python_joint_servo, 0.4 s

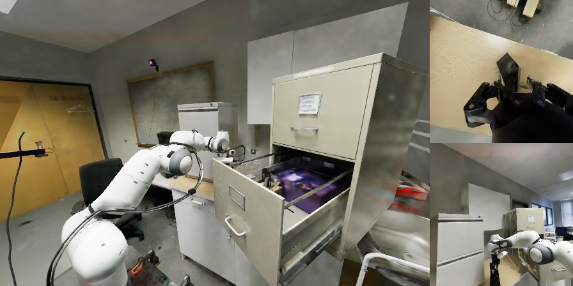R joints -2 48 3 -59 -3 107 -17, 772 -1 138, 1 0 -100, -32 95 0, 65. Camera -84 -493 639, 81 53 -24, 54 -84 -5
arm.servo_j([-0.030, 0.835, 0.048, -1.023, -0.049, 1.872, -0.303])
arm.gripper.move(0.065)

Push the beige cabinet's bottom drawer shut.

arm.servo_j([-0.039, 0.507, 0.042, -1.403, -0.043, 1.992, -0.228])
